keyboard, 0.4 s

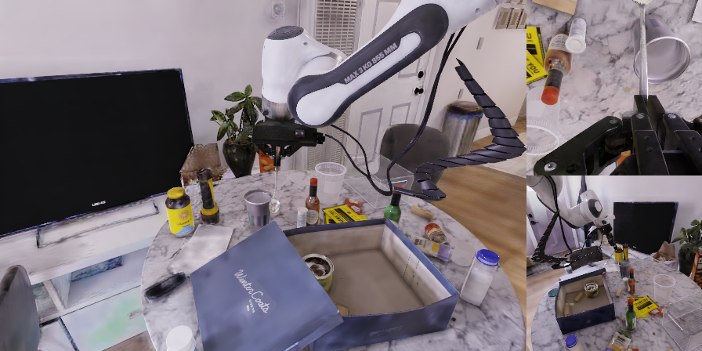R 33 305 705, -2 93 37, -100 -6 8, 9. Camera 583, -1 44 90, 100 2 0

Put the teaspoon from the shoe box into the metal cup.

> a18 r6 w19 i3 q3 l1 x8
